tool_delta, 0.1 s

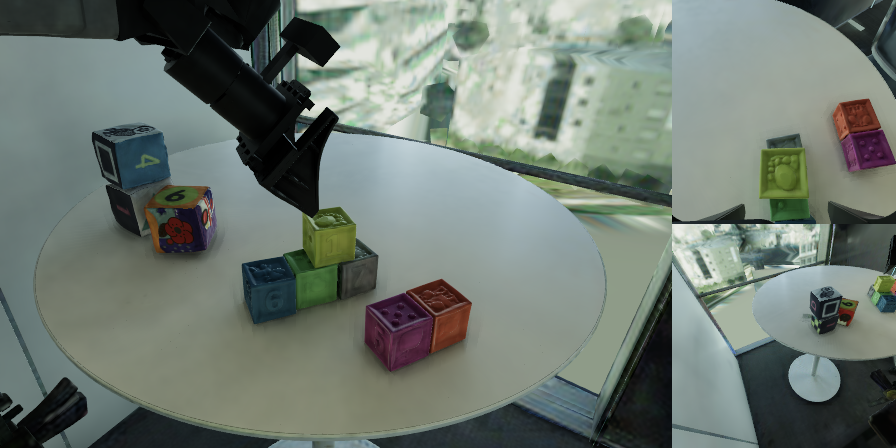R -40 224 471, 66 70 27, 36 1 -93, 73. Camera 374, 1 49 87, 100 -2 0

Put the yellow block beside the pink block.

R489499504499496499499
